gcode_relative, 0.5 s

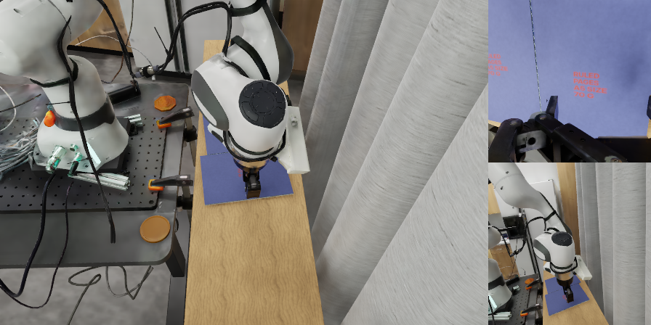R 362 -113 74, -5 36 -93, 9 -93 -36, 88. Camera 340 -615 748, 2 62 -79, 100 -3 0

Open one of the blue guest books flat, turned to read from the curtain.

G91 G1 X-0.4 Y-0.8 Z-14.7 A0.1 B-0.2 C0.2 S87.8
